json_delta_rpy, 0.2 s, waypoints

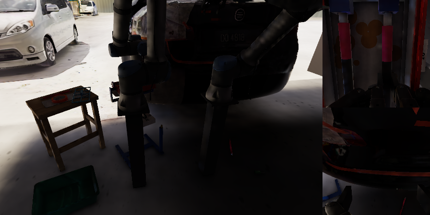R 381 -311 1031, 49 -1 -87, -1 -100 1, 88. L 304 192 603, -1 -1 -100, -92 -38 2, 13. Camera -888 276 1096, 85 -18 -49, -20 -98 0

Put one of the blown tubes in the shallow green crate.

{"left": {"position": {"x": -1.2, "y": 3.1, "z": 0.0}, "grip": 0.00}}
